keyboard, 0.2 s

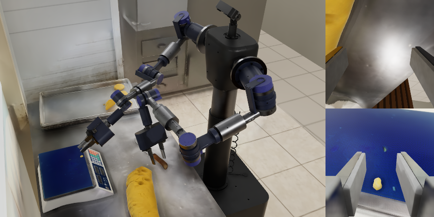R -407 1147 1324, -72 50 -48, -56 -1 83, 27. L -20 1170 1270, 27 90 -33, 76 1 65, 58. Camera 1310, 0 56 83, 100 0 0

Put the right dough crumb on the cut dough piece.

R> x1 L> x1
